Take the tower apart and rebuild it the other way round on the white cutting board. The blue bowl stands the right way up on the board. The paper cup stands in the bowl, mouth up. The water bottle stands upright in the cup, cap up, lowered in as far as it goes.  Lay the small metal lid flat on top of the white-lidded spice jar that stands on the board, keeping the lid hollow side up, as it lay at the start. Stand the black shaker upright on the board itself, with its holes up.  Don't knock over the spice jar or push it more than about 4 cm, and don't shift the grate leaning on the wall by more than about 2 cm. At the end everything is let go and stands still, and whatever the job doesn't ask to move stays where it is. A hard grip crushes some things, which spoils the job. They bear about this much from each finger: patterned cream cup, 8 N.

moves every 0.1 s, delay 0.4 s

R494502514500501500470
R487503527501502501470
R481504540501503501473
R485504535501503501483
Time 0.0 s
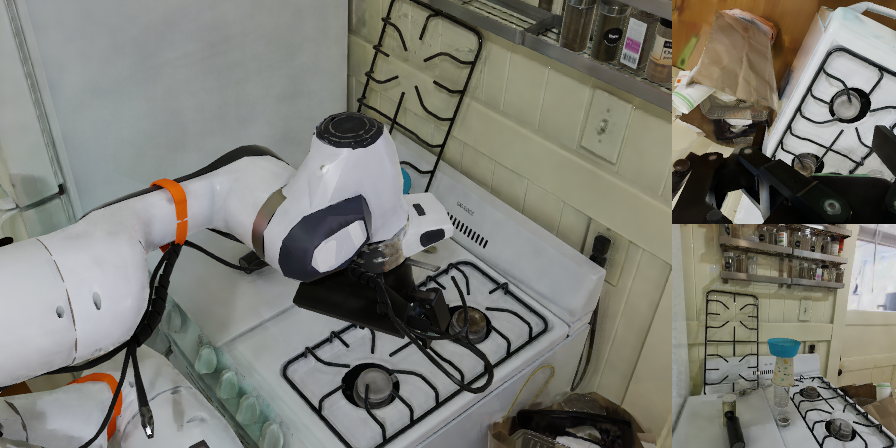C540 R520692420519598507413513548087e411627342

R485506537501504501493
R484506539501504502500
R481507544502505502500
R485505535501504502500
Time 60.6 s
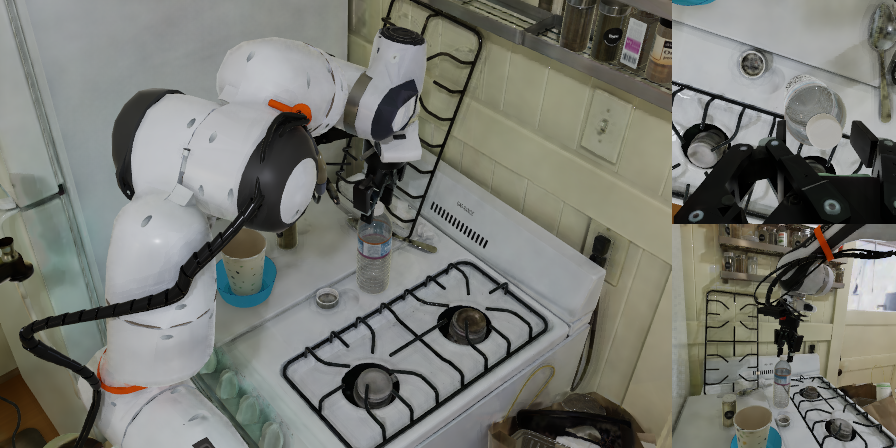C540 R517717514492600505556500583057e468613410

R500499500
hold
hold
hold
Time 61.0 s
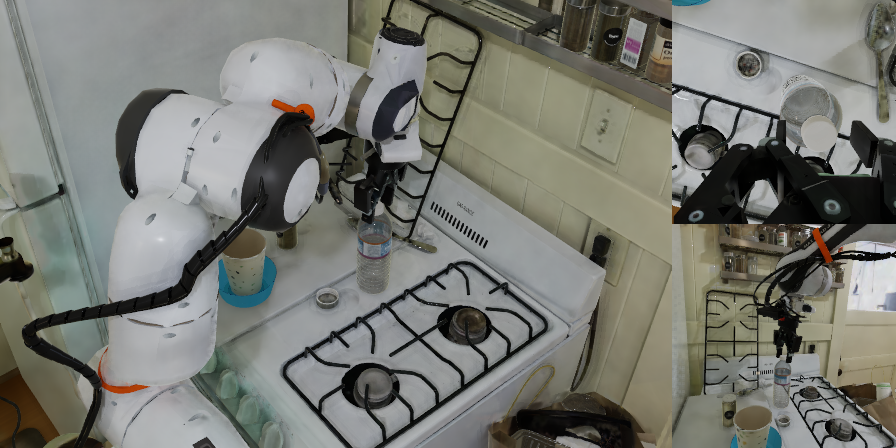C540 R517717516492600505557500582057e469613411

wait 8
R500499500500500500460
R500500500500500500460
R499500500500500500461
R499500500500500500471
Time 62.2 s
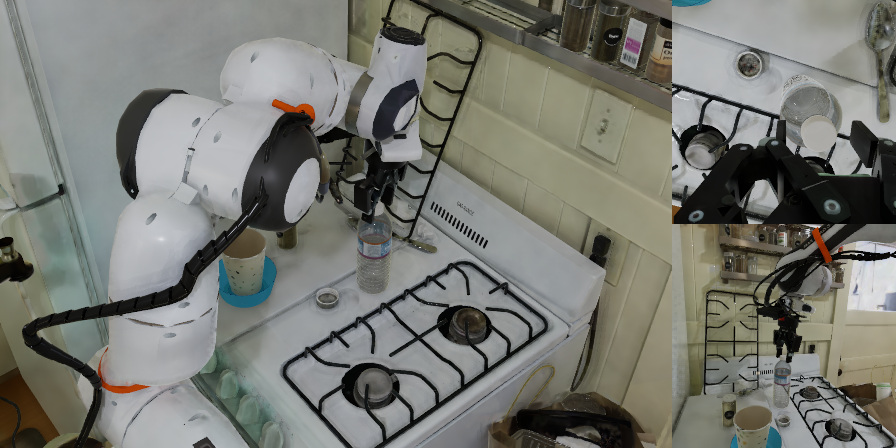C540 R517717515492600505557500582057e469613411

R499501500500500500481
R500501500501500500488
R500479500501500500488
R500457500501500500488
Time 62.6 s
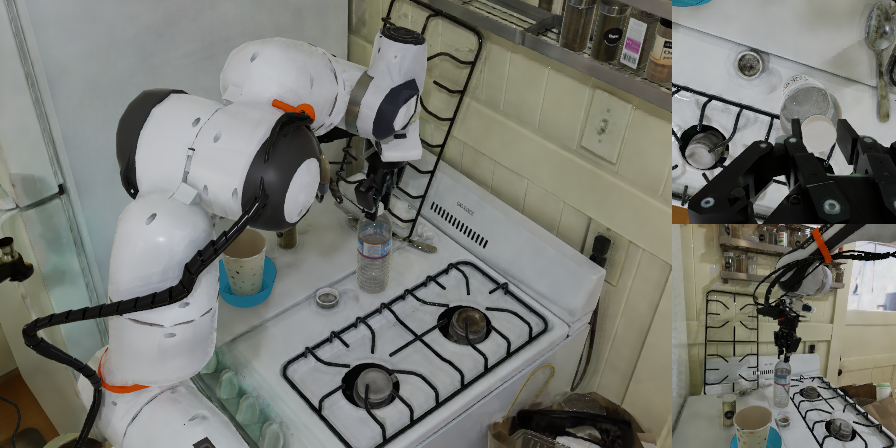C540 R517717516492600505557500582031e469613411

R497436500
R494421500
R477421498
R462428497502499500490
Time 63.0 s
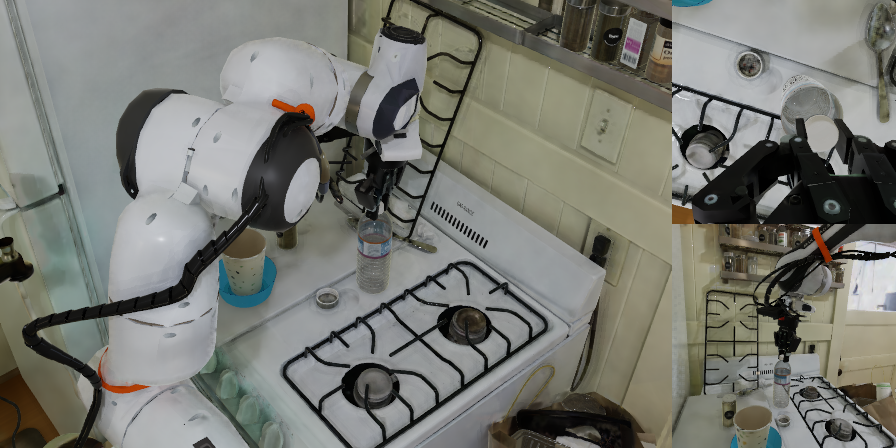C540 R517716516492600504557501582028e469613411

R447439496
R439446496502498501490
R440458496
R444467495502498501490
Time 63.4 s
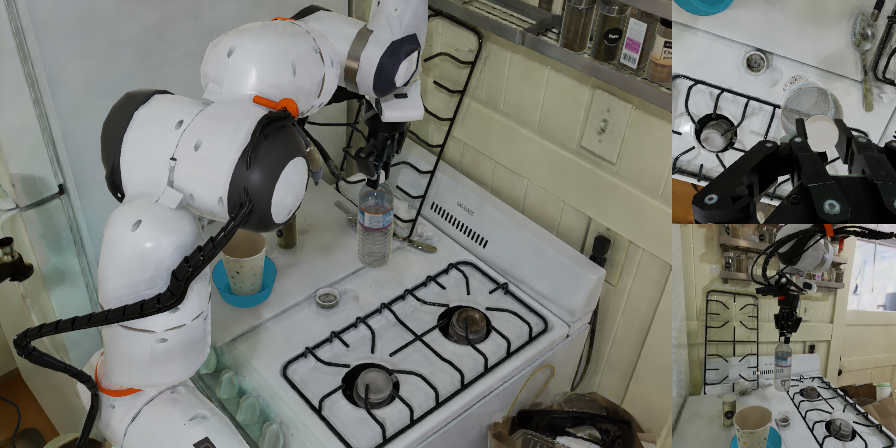C540 R517700516493600504556501583028e466611408

R450474495
R451484494
R450490493
R449493492502499502490
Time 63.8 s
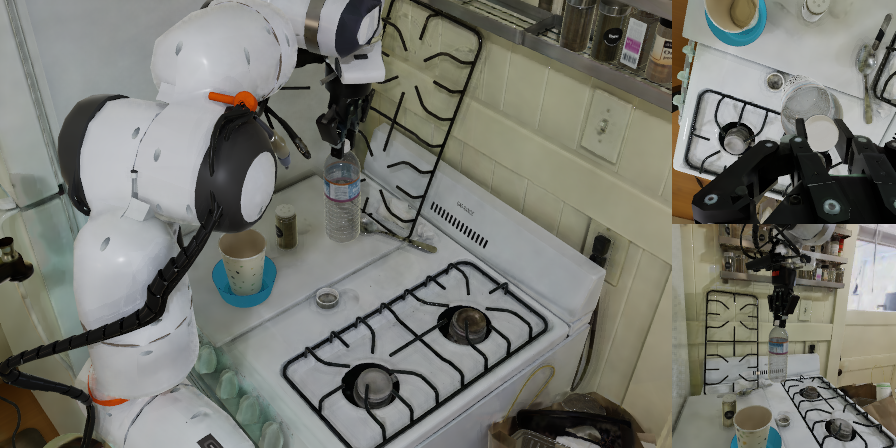C540 R500683515494600503554501584028e458608402

R447498491
R448500491
R451502491
R464501493
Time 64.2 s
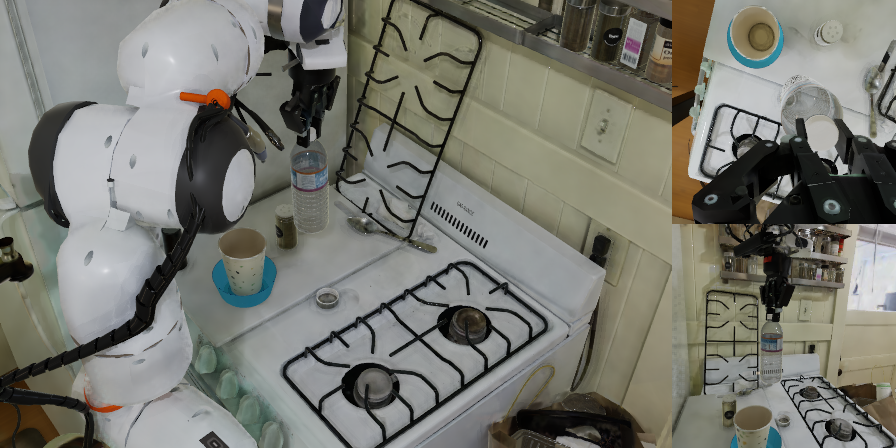C540 R486678515494600503553501585028e453607399

R470502495504500500490
R475503497504500500490
R477504498504500501490
R478503498504501501490
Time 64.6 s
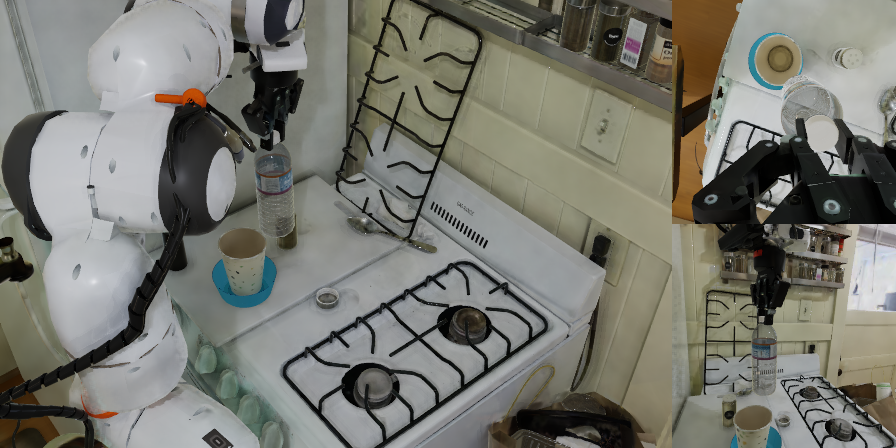C540 R471679513493600501552503586028e449606395

R481502499504501501490
R484500499504501501490
R485500499504501501490
R486499500505501501490
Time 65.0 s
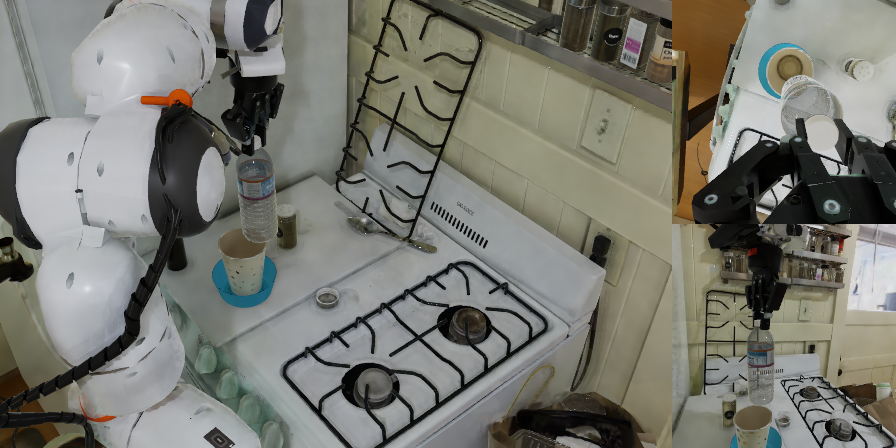C540 R464681512493600501551503586028e446606394

R486499500505501501490
R486499500504501501490
R489499500504501501490
R492498500504501501490
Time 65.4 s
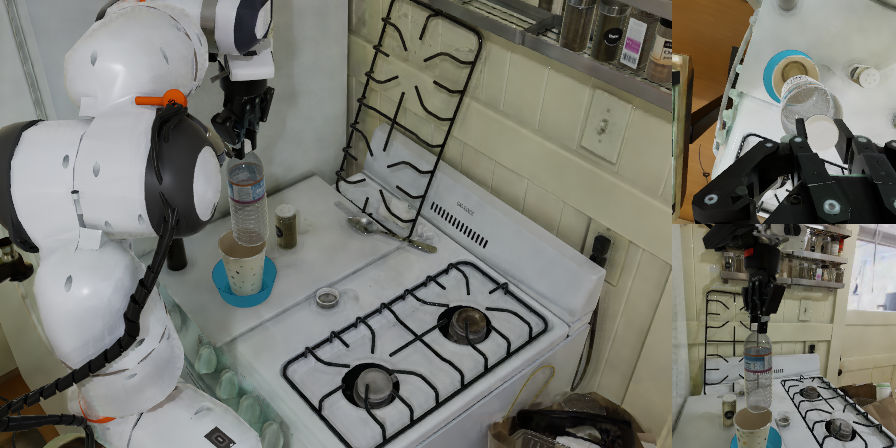C540 R461682512493600501551503586028e445606393

R494497500504501501490
R495497500504501501490
R495496501504501501490
R495496501504501501490
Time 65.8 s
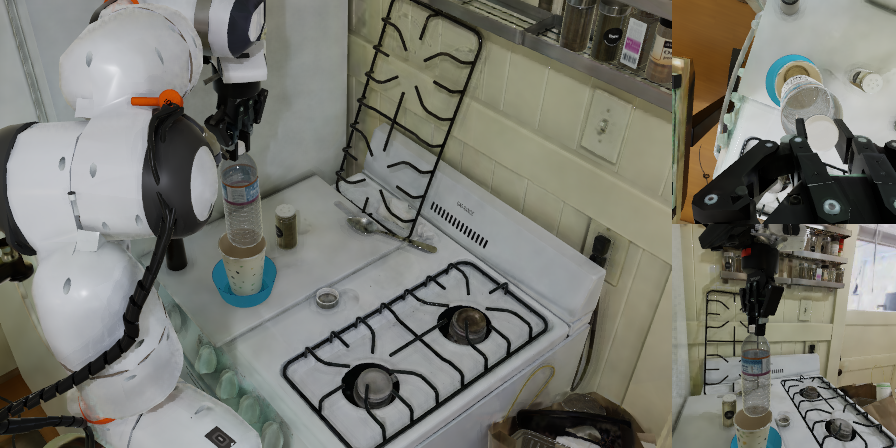C540 R458683511493600501551503586028e445606392

R496497500504501500490
R498498499
R500499498
R501500499
hold
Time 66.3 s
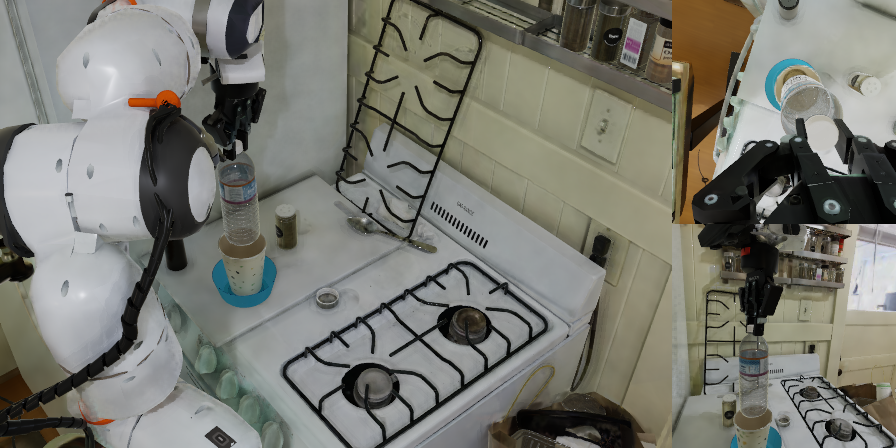C540 R457682512492600503551501586028e444606391

R502501501
R501501502
hold
R499500502
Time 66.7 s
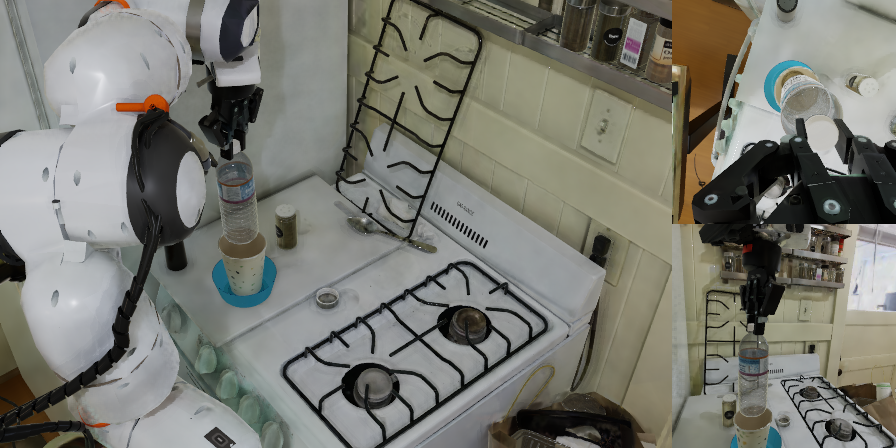C540 R457682511493600505552499585028e442606389

R499500502
hold
hold
hold
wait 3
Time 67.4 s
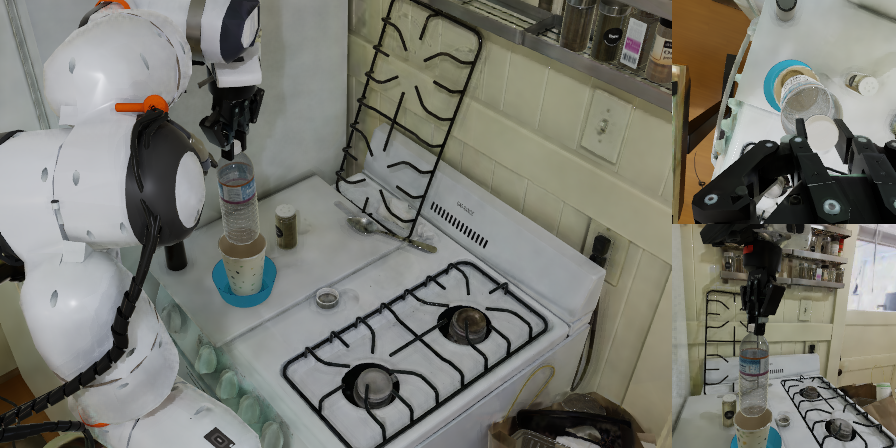C540 R457682511493600505552499585028e442606389

hold
hold
hold
hold
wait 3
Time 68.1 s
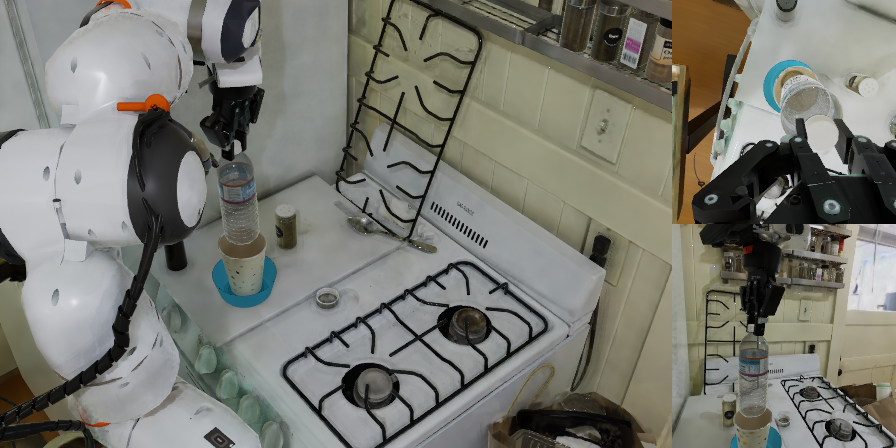C540 R457682511493600505552499586028e443606389

hold
R499508497
R497517495
R497530495
R498540496
R498546496
R499547497
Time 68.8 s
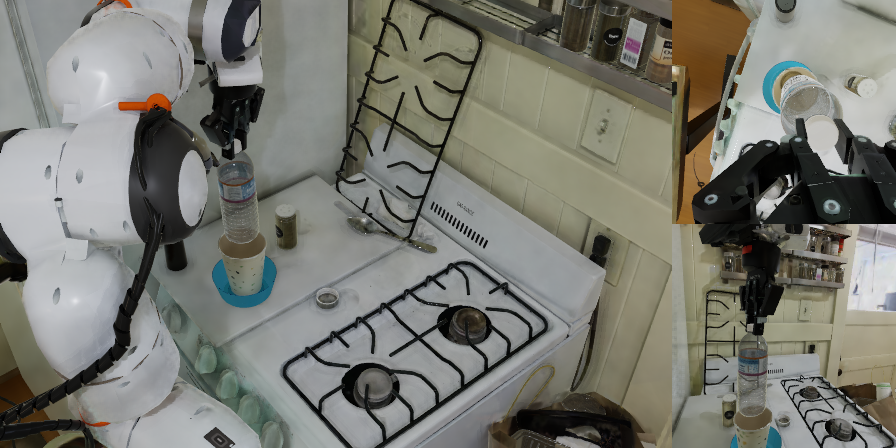C540 R457682512492600505552500586028e443606390

R499534497
R499530496
R499527496
R499526496
